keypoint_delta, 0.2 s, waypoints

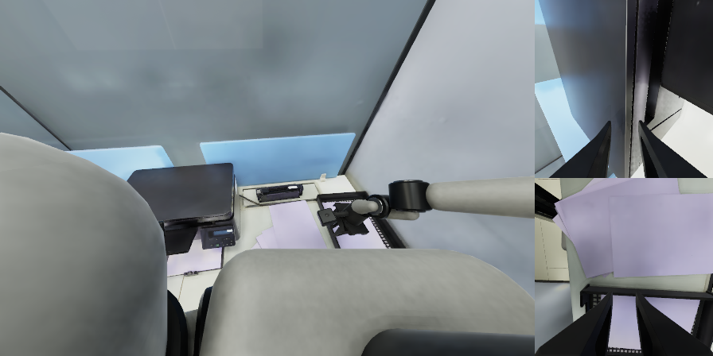R 231 489 224, -24 97 -4, -15 0 99, 26. L -381 432 221, -10 68 72, 9 73 -68, 31. Base. Camera 692, 0 72 69, 100 0 0

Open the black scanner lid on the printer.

R500500500501500496499500504 L500500504500497502501503496 B500500500
